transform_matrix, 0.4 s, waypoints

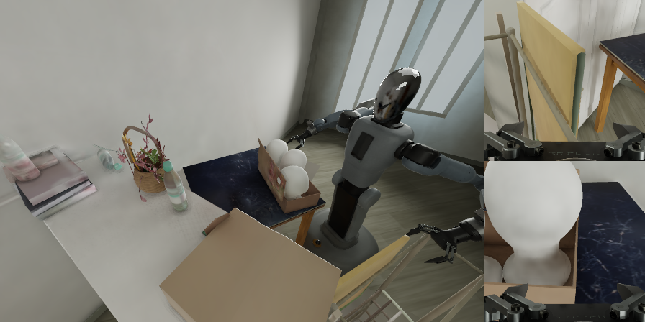R 150 -515 161, 85 -4 -53, -5 -100 0, 102. L 300 446 292, 77 -32 -56, -38 -93 0, 103. Camera 1068 534 1010, -34 -73 -59, -91 42 0
right matrix: 0.530 -0.048 0.847 0.150 -0.025 -0.999 -0.042 -0.515 0.848 0.001 -0.530 0.161; gripper: 0.102
left matrix: 0.518 -0.380 0.767 0.300 -0.211 -0.925 -0.315 0.446 0.829 0.001 -0.559 0.292; gripper: 0.103

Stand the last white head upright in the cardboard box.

done
